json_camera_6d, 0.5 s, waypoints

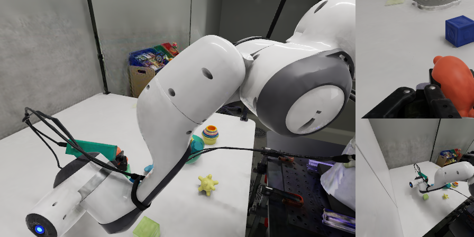R -222 128 661, 9 -21 97, 99 15 -5, 30. Camera 571, 0 -86 -50
{"arm": {"position": [-0.222, 0.128, 0.661], "rotation": [0.139, -0.965, -0.224, 0.987, 0.154, -0.052], "gripper": 0.030}}

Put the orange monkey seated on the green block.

{"arm": {"position": [-0.220, 0.139, 0.665], "rotation": [0.139, -0.966, -0.219, 0.986, 0.155, -0.057], "gripper": 0.000}}
